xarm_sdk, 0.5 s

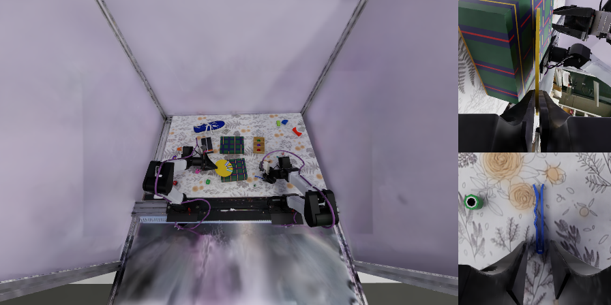R 181 -200 19, 22 67 -71, 95 -32 -1, 25. L 230 113 93, 12 -94 -31, 4 -31 95, 3. Camera -169 10 958, 50 2 -86, 0 -100 -2
right.set_servo_cartesian([181.0, -200.4, 19.2, -179.4, -44.8, 70.9])
right.set_gripper_position(250)
left.set_servo_cartesian([229.9, 113.5, 92.8, 108.0, -0.1, 7.3])
left.set_gripper_position(29)

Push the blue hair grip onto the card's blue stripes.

right.set_servo_cartesian([182.6, -200.2, 19.6, -180.0, -45.0, 71.3])
right.set_gripper_position(212)
left.set_servo_cartesian([229.8, 113.5, 92.9, 108.1, 0.0, 7.4])
left.set_gripper_position(0)
